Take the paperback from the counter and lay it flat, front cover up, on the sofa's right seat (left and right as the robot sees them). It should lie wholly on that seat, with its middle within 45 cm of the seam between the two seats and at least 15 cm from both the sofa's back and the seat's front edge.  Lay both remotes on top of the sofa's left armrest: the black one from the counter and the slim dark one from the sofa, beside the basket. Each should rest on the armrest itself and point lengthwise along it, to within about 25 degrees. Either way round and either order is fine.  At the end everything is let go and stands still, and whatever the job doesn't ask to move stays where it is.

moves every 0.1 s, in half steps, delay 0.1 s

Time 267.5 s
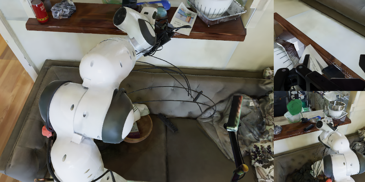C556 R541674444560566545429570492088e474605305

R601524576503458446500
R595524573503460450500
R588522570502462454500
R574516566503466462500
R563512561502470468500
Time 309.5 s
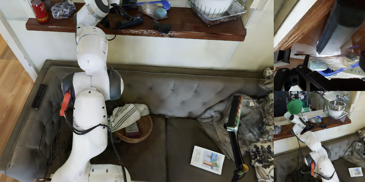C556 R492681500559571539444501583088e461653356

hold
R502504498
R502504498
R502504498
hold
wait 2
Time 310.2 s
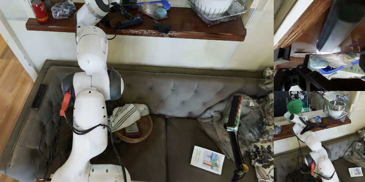C556 R492680500559571539445501583088e462653356

hold
hold
R498496502
R498494502
R498494502
R498496502
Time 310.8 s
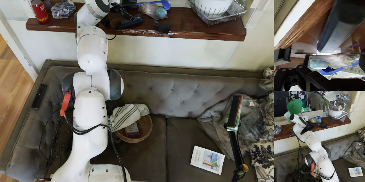C556 R492681500559571539445501583088e462653356

hold
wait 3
R498506502
R496510503
R491520507
R489530509
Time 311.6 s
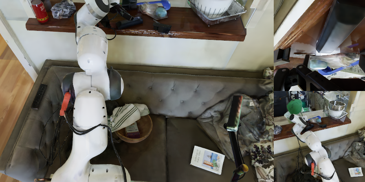C556 R492681500559571539444501583088e462653355

R489538509
R491542509
R495542507
R499538506
R501534504
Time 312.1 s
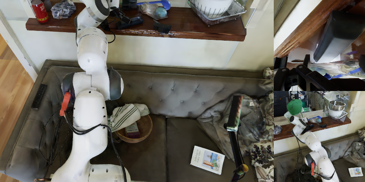C556 R490688501558572539444500583088e461653355

R505530505
R508522503
R510514503
R510506503
R510500501
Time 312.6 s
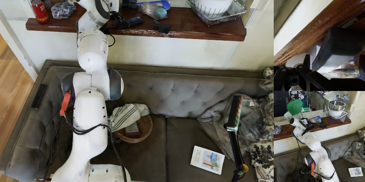C556 R489693501558572539444500583088e462653355

R510498501503502496460
R510496501503502496460
R510496501503502496460
R510494501503500496460
R510496501501500496460
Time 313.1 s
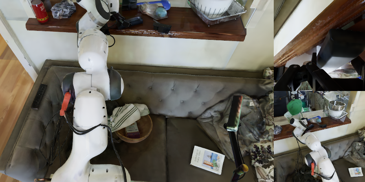C556 R489694501558572539444500583061e462653355

R508496499500500498460
R504498501500500498460
R502498500500500498460
hold
hold
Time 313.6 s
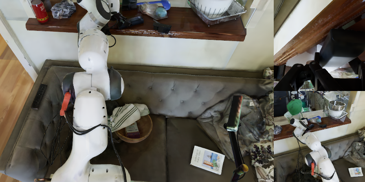C556 R490694501559571539444500583057e462652355

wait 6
R498494498
R498490498
R497478492
R496470485
R488460468
R480454451
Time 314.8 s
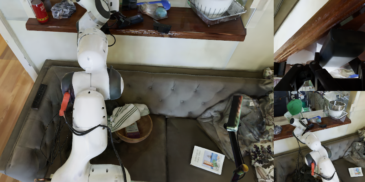C556 R490691501559570540444500583057e462649354

R468452423
R456454401
R440468373
R427480353496496501490
R408502343496490501490
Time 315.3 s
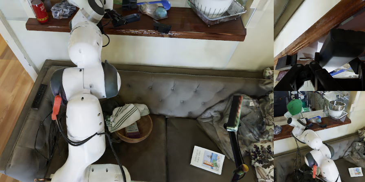C556 R483682489559570540445499583057e460632343

R398518337498484502490
R384538341498478500490
R377552349498474500490
R367562359500468500490
R364568369500464500490
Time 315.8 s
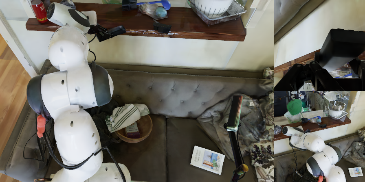C556 R462687465555570546436500577057e458613323

R363568377500462500490
R362566383500462500490
R361562391502462500490
R361558395502462500490
R362556399504462501490
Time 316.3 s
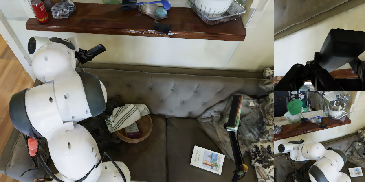C556 R436703442542571557419501559057e456606309

R361554403504464501490
R359552407504464501490
R356552411504464499490
R354552412504462499490
R354552416504462501490
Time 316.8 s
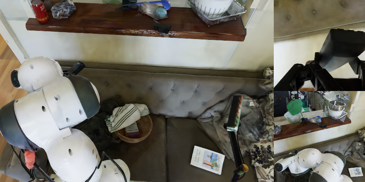C556 R410718421528570566407501538057e452605304

R351554418504464501490
R347558421504464503490
R343562423504464503490
R340566425504464503490
R342566427502466502490
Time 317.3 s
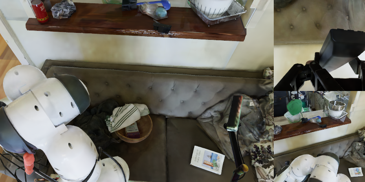C556 R384731400511570571401501514057e446606305

R346566429504470501490
R349564434504476501490
R351564438506482501490
R357566439506488503490
R362568442506494503490
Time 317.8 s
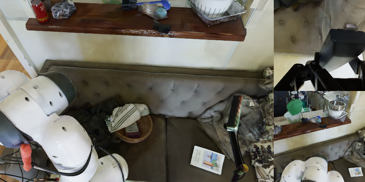C556 R362745381498570571400502495057e437612311

R376570447506498503490
R385572453
R399572467
R412574476
R430570493
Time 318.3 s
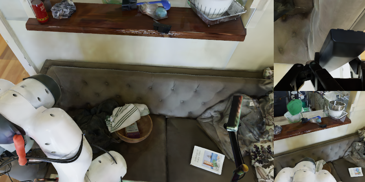C556 R346759366495570571400502492057e424621316

R443568503
R454562512504504503490
R461556519504504503490
R465546522504504503490
R467538522506504503490
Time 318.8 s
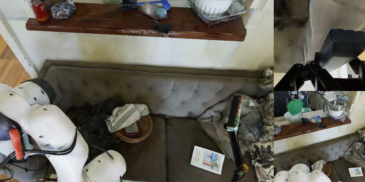C556 R343772363495570571400502492057e416631321

R467528522506504503490
R465520520506502503490
R465512520506502503490
R467506520506502503490
R467502520506504503490
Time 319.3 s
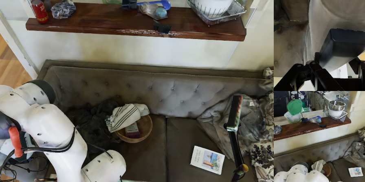C556 R343778363495571571400502492056e414635323

R469500518506504503490
R469500518506504503490
R472500516506504503490
R472500516506504503490
R474500515
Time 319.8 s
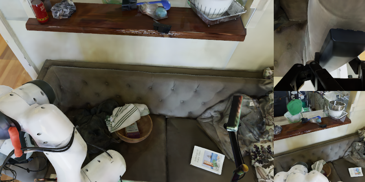C556 R341778364495570571400501492056e414636323

R481500510
R489500507
hold
hold
R504496499
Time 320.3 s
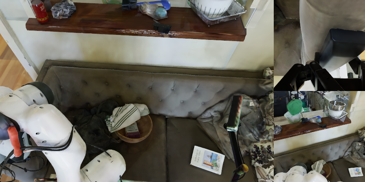C556 R338778366495568573400500493056e412638324

R506496499
R506496499
R506496499
R506496499
R506496499
R506496499
R506496499
R504496499
R504496499
R504496499
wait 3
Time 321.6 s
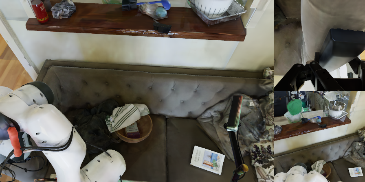C556 R339778366495568573400501493056e412637324

hold
hold
hold
R498502500498500500525
R498502500498500500525
R498502500500498500525
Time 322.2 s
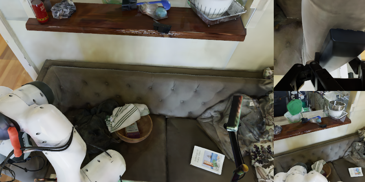C556 R339777366496568573400501494060e412637324

R498502500500498500517
R498504498498498500509
R498504498
R498504498
R498504498
R498504498
R498504498
R498504498
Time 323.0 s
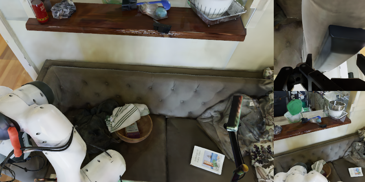C556 R339777366496568573400501494081e412637324

hold
R498496498
R498490498
R497474494
R497458490
